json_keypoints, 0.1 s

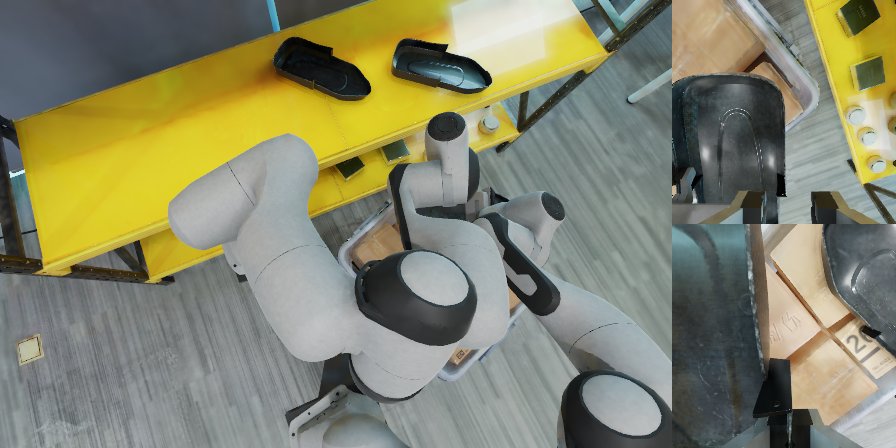R 485 68 -21, -32 12 -94, -45 -89 4, 2. L 475 221 82, 31 -10 -95, 38 92 2, 25. Camera 70 33 906, 9 21 -97, 92 -38 0
{"right": {"points": [523.5, 53.6, 91.5, 490.1, 77.6, -21.8, 480.5, 58.2, -21.0]}, "left": {"points": [438.0, 233.8, 195.2, 483.4, 242.2, 82.2, 466.3, 200.7, 81.2]}}

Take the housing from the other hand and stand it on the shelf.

{"right": {"points": [523.3, 53.3, 91.8, 489.4, 76.8, -21.3, 480.5, 58.9, -20.6]}, "left": {"points": [441.0, 232.9, 183.8, 486.9, 241.3, 70.9, 469.7, 198.7, 70.0]}}
